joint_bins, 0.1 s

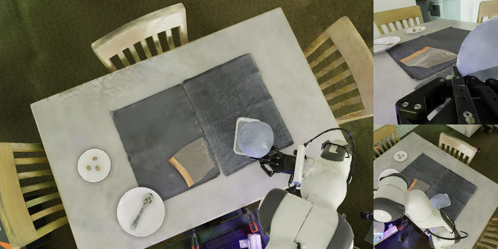R joints -30 47 -32 -119 76 74 19, 392 -226 94, 55 81 -19, 80 -58 -14, 5. Camera 451 32 1294, 13 -5 -99, -38 -93 0

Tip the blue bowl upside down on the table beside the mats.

128 129 128 129 128 127 128 0
